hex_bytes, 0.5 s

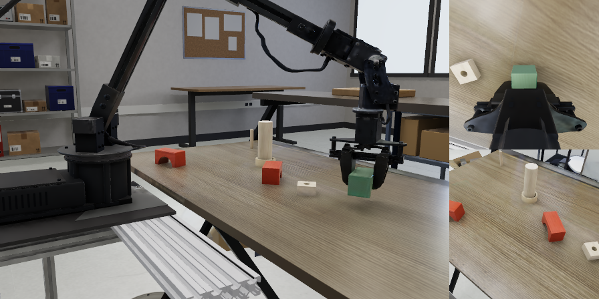R 196 147 558, 0 100 -1, 87 0 -49, 29. Camera 186, 0 19 98, 100 0 0

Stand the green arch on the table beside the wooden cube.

80D81C89C7E78097E3A5A
